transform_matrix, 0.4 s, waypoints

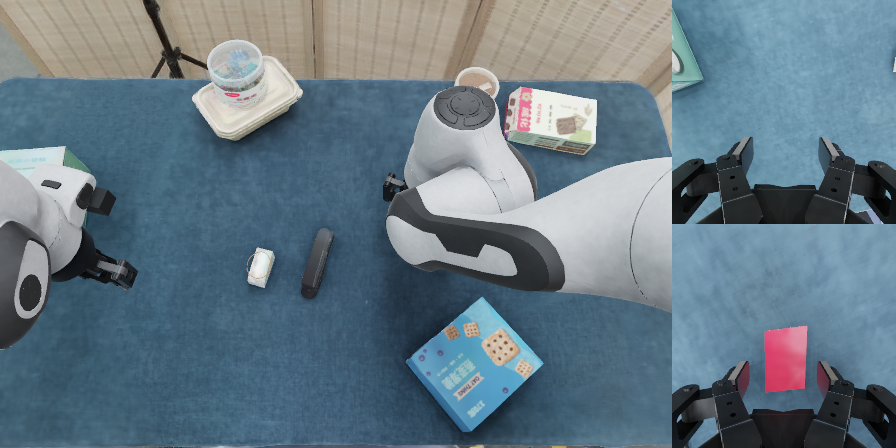R 556 -125 44, 0 0 -100, -34 -94 0, 60. L 378 341 152, 0 0 -100, -16 -99 0, 58. Camera 227 -2 827, 36 2 -93, 8 -100 1
right matrix: 0.940 -0.342 0.001 0.556 -0.342 -0.940 -0.001 -0.125 0.002 0.001 -1.000 0.044; gripper: 0.060
left matrix: 0.987 -0.162 0.003 0.378 -0.162 -0.987 -0.002 0.341 0.003 0.001 -1.000 0.152; gripper: 0.058

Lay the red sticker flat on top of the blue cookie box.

right matrix: 0.940 -0.342 0.000 0.559 -0.342 -0.940 0.000 -0.124 0.000 0.000 -1.000 0.032
left matrix: 0.987 -0.163 0.003 0.379 -0.163 -0.987 -0.002 0.341 0.004 0.001 -1.000 0.152
